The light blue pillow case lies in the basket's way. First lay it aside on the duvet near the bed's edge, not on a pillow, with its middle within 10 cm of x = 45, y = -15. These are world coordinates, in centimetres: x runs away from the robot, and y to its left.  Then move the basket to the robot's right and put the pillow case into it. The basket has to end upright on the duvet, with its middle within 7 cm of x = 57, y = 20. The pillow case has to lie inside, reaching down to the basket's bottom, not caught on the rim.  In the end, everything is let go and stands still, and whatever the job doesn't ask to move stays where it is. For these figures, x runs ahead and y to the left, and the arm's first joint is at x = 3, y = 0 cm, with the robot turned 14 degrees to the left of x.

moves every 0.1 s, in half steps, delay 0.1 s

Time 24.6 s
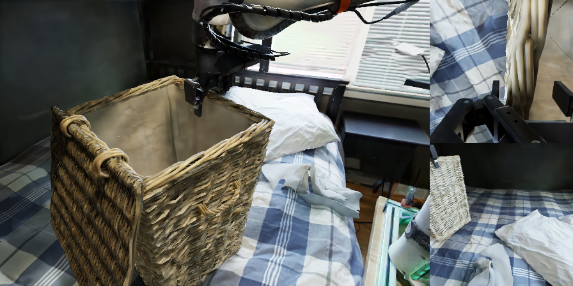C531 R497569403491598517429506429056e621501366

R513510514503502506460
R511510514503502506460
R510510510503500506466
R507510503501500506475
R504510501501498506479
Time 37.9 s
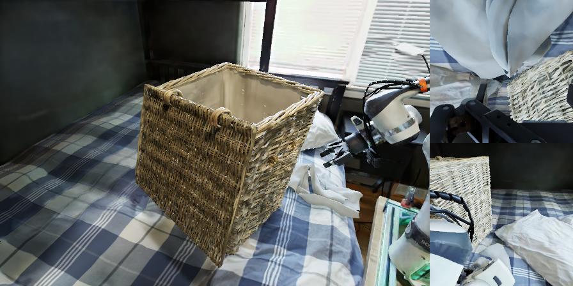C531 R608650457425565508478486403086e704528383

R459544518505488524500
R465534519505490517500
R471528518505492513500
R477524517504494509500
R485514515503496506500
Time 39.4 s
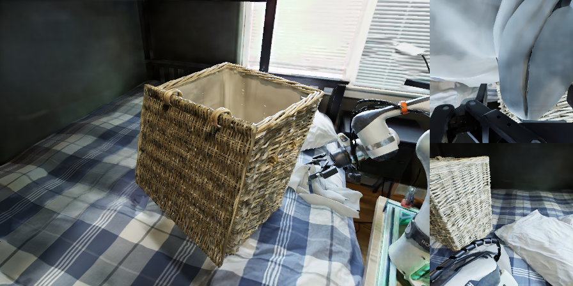C531 R598665460415553501489484402086e710551398

R502494510
R502494508
R502496508
R501496504
R500496502
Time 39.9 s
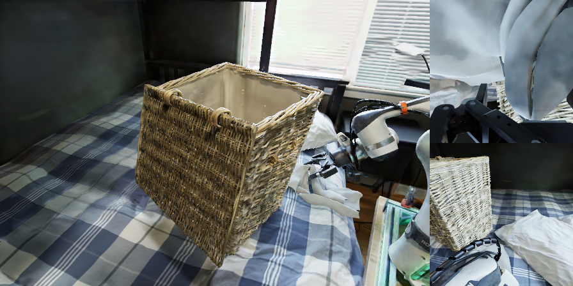C531 R598664461415553501491487401086e711552398

R500496500
R502496500
R502496500
hold
hold
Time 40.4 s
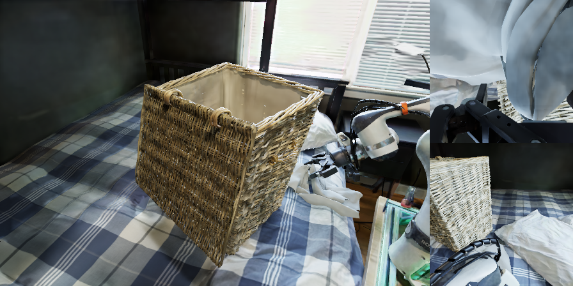C531 R598664461415552501490486401086e711553398

hold
hold
hold
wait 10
R502502500500500500460
R502502500500500500460
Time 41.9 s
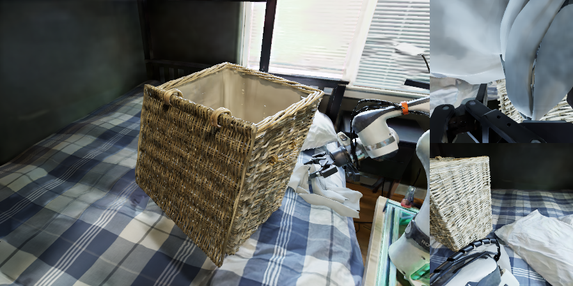C531 R598664461415552501491486401085e711553398

R502504500500500500460
R500506500500500500460
R500504500500500500460
R500502500500500500460
R500502502500500500460
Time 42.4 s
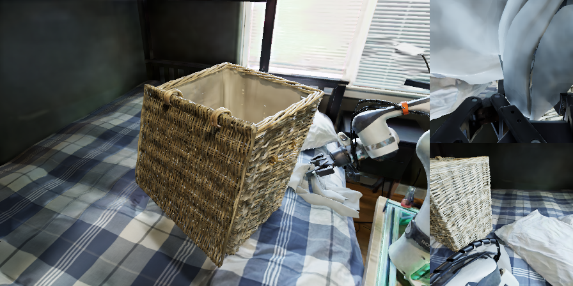C531 R598664461415552501490486401044e711553398

R500500502500500500460
R498474502501506494460
R495448505499514486460
R493408507497524476461
R494382503495530466465
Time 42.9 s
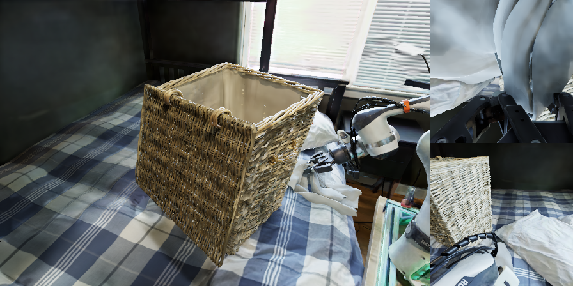C531 R597659463415552504486486402035e711550395

R497368494492532461466
R499370484489534455466
R498380480487534456490
R497390482483536456490
R493398487482538461490
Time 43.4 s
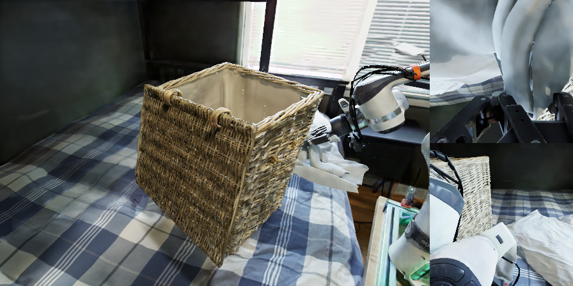C531 R591627466424562519465485408035e700526383

R490402492481540465490
R486402492480536469490
R483398497479532476490
R482386502482528481490
R481370508485522487490
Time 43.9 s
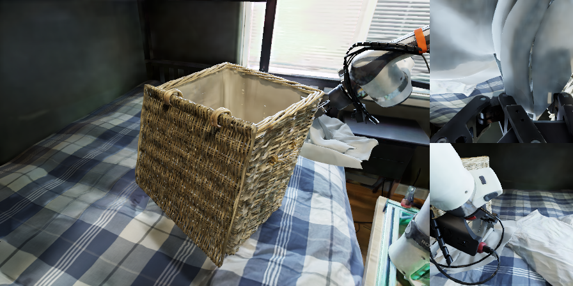C531 R587603464440575528443485419035e678504359

R482360510488516490490
R481350508489510494490
R480342502491504498490
R479338498494500499490
R480338494
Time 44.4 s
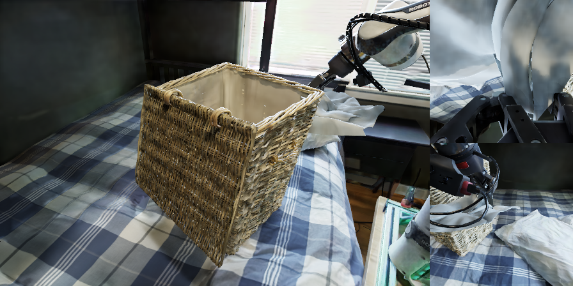C531 R584577466448580529435485425035e671502344

R480340494496494499490
R480340492496492499490
R478340494496490499490
R472342493496490499490
R464342491495490497490
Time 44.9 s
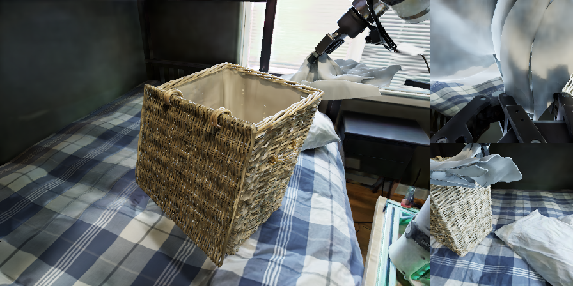C531 R583547465447580527437484424035e672504340

R441352479495490497490
R419360471495490497490
R402394466495490495490
R395422465495490495490
R395444465493492495490
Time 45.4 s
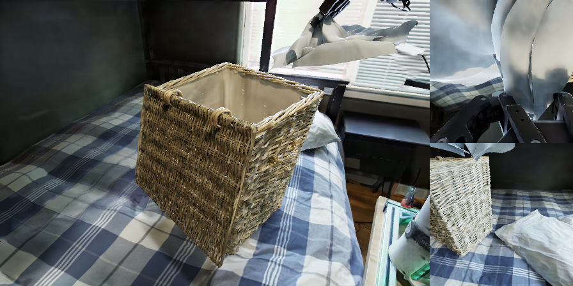C531 R576521458446580525440484422035e669503342

R418466475493494495490
R417476471495494495490
R411484464495494495490
R399484455495494497490
R415488462495494497490
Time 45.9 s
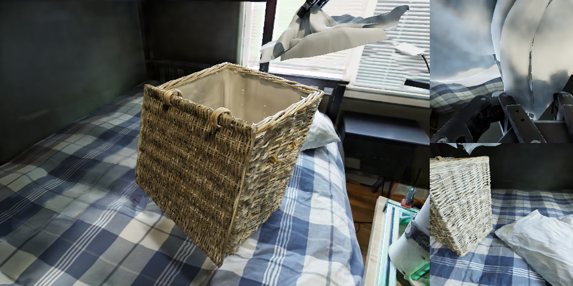C531 R563516452448582523441485421035e665501345

R413490460495494497490
R410492458495494497490
R401494452495494497490
R415494462498494498490
R411496460498494498490
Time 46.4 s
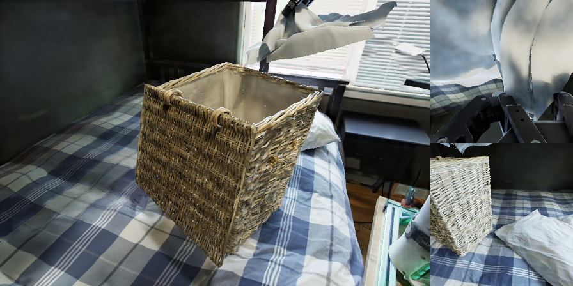C531 R551515444449583522441485421034e662500346

R406494459498494498490
R395494453498494498490
R409494463
R407500461496496499490
R404504458495496497490
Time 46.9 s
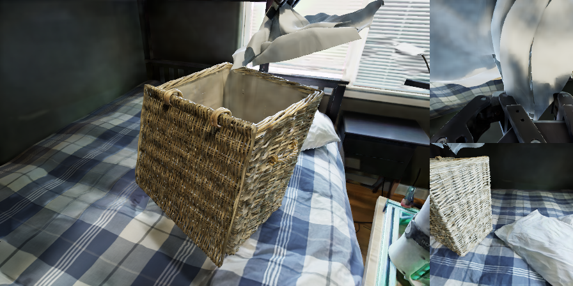C531 R539516436450584521442485420034e658499348

R395508451495496497490
R408506459495496497490
R413514460493496495490
R421518462493498495490
R426522464493498493490
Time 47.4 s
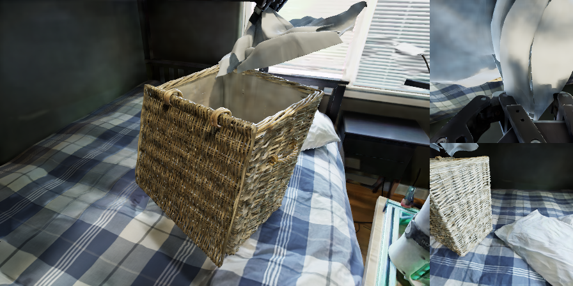C531 R528518429453586519441485421034e653498351

R431520462493498493490
R438516465493496493490
R447512470493496493490
R454510472493496495490
R458508474493496495490
